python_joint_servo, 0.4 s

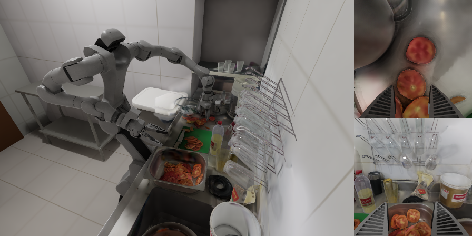R joints -143 0 3 -165 1 -22 7, 357 -203 298, 93 11 -36, 11 -99 0, 86. L joints 12 70 84 -77 -159 28 60, 453 439 39, 0 0 -100, 77 -64 0, 67. Camera 656 -802 878, -28 77 -56, 94 34 0
right.servo_j([-2.499, -0.007, 0.051, -2.878, 0.011, -0.392, 0.126])
right.gripper.move(0.086)
left.servo_j([0.203, 1.220, 1.474, -1.352, -2.782, 0.495, 1.049])
left.gripper.move(0.067)

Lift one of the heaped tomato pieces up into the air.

right.servo_j([-2.486, -0.053, -0.015, -2.836, -0.033, -0.344, 0.122])
right.gripper.move(0.087)
left.servo_j([0.156, 1.193, 1.579, -1.317, -2.786, 0.467, 0.991])
left.gripper.move(0.068)
